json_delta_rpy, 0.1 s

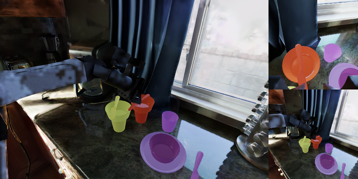R 500 -89 182, 78 -19 -60, -20 -98 4, 39. Camera 131 -381 490, 68 56 -47, 64 -77 2

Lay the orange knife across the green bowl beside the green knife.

{"arm": {"position": {"x": 0.6, "y": 1.5, "z": -1.7}, "rotation": {"roll": 0.2, "pitch": 0.0, "yaw": 0.4}, "grip": 0.54}}
